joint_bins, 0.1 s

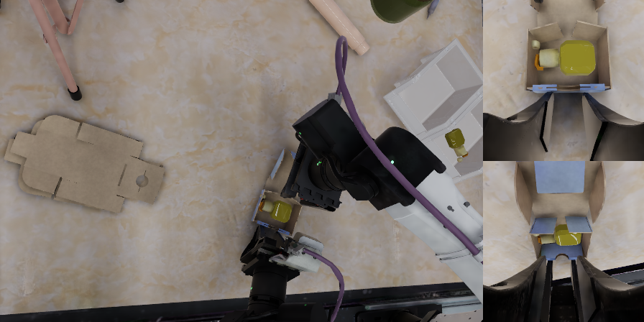R joints 38 118 101 -74 1 60, 280 -50 84, -2 -1 -100, -38 -93 2, 35. L joints -74 100 38 18 -43 -32, 203 -18 24, 80 -32 -51, -37 -93 -1, 34. Camera 302 199 703, 5 -24 -97, -1 -97 24

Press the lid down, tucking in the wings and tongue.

123 135 141 122 128 122 134 128 128 128 128 128 128 94
